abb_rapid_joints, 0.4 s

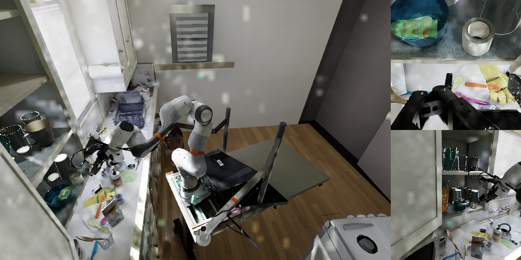R joints 24 -37 -25 -141 -41 144 -139, 525 -58 453, 65 -16 -74, -29 -96 -4, 72. Camera 330 841 1250, -33 -74 -59, -91 41 0
MoveAbsJ [24.1,-37.4,-25.3,-141.4,-41.0,143.7,-138.7], vmax, fine, tool0;
g_MoveTo 71.9;

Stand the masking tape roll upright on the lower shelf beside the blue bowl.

MoveAbsJ [22.0,-36.9,-23.2,-141.4,-40.9,142.7,-138.4], vmax, fine, tool0;
g_MoveTo 72.1;
